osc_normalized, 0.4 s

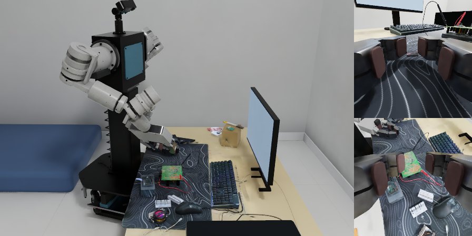R 386 -291 259, 2 75 -67, 100 -6 -3, 50. L 273 138 31, 90 -42 -9, -42 -91 -2, 25. Camera 940 -1678 962, -32 88 -34, 94 34 0

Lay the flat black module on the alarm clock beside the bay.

[0.000, 0.000, 0.000, 0.000, 0.000, 0.000, 0.01, -0.012, -0.042, 0.015, 0.002, 0.002, -0.064, 0.51]
